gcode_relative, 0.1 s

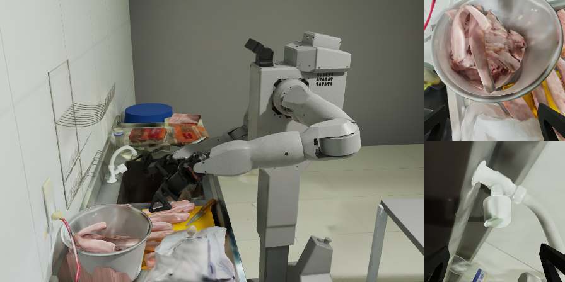R 683 -298 82, 92 -33 -21, 34 37 87, 89. L 588 520 299, 68 -21 -70, -30 -95 -1, 88. Base. Camera 574 1722 950, -13 -93 -34, -99 14 0

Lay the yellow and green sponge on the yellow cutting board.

T1 G91 G1 X-22.0 Y2.6 Z-0.7 A1.7 B1.4 C0.0 S89.9
T2 G91 G1 X0.0 Y0.0 Z0.0 A0.0 B0.0 C0.0 S90.0
